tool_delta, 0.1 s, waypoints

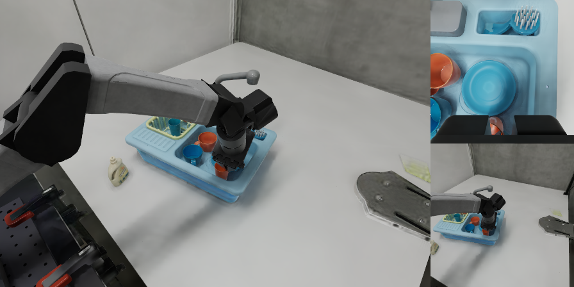R 34 475 413, 12 87 48, 90 11 -42, 2. Camera 568, 0 68 73, 100 0 0

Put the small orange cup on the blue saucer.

R499499500500499500515
